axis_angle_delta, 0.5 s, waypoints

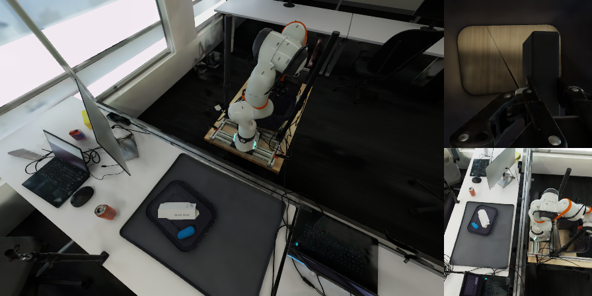R -368 54 222, 29 -18 -94, 6 -98 21, 27. Camera 689 177 1027, -49 -26 -83, -46 89 0

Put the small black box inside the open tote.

position: 1.5 0.6 -11.9; rotation: 0.57 0.63 -0.53 20.0; gripper: 0.0
